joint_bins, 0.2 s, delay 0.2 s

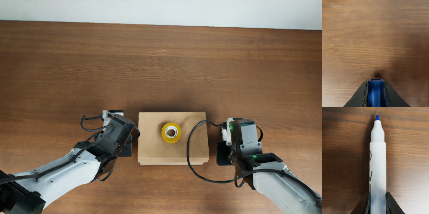R joints 10 82 28 -11 3 6, 277 -209 16, 43 2 -90, 6 -100 0, 16. L joints -29 90 35 -8 -14 -29, 295 131 19, 49 0 -87, 5 -100 3, 15. Camera 58 6 811, 40 -1 -91, 3 -100 2

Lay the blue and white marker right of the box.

128 128 128 128 128 128 0 129 128 128 129 128 129 0
